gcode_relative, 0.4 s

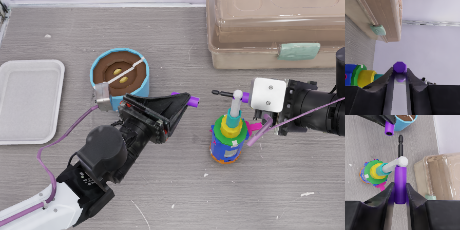R 291 -115 294, 43 75 -50, 85 -17 49, 18. L 321 23 237, 87 -50 -6, 5 -3 100, 18. Camera 0 8 856, 42 4 -90, 2 -100 -4

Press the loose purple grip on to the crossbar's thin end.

T1 G91 G1 X0.0 Y0.0 Z0.0 A0.0 B0.0 C0.0 S4.7
T2 G91 G1 X-3.0 Y-4.5 Z-3.9 A0.7 B0.7 C-0.6 S3.2
